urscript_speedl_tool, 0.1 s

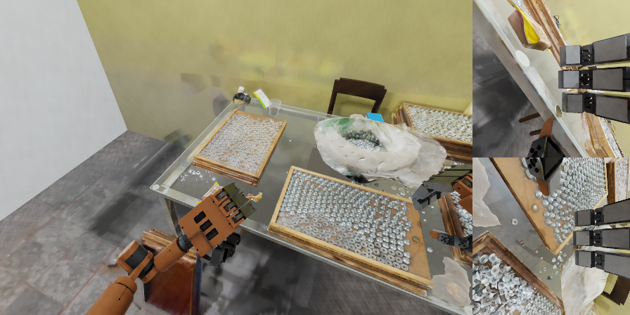R 528 526 327, -5 99 9, -41 6 -91, 57, tips -134 -48 135, -158 -114 132, -134 -143 130, -112 -169 117. L 13 644 402, 24 82 52, 13 -55 82, 23, tips -132 65 124, -122 94 119, -96 118 121, -71 140 109. Base. Camera 649, 0 67 74, 100 0 0

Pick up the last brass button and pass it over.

speedl(in_tool([0.000, 0.000, 0.000, 0.00, 0.00, 0.00]), a=5) # right
rq_move(130) # right
set_thumb([0.000, 0.000, 0.000]) # right
set_index([0.000, 0.000, 0.000]) # right
set_middle([0.000, 0.000, 0.000]) # right
set_ring([0.000, 0.000, 0.000]) # right
speedl(in_tool([0.000, 0.000, 0.000, 0.00, 0.00, 0.00]), a=5) # left
rq_move(199) # left
set_thumb([0.000, 0.000, 0.000]) # left
set_index([0.023, -0.022, -0.004]) # left
set_middle([0.016, -0.017, -0.007]) # left
set_ring([0.019, -0.021, -0.009]) # left
set_base([0.000, 0.000, 0.00])
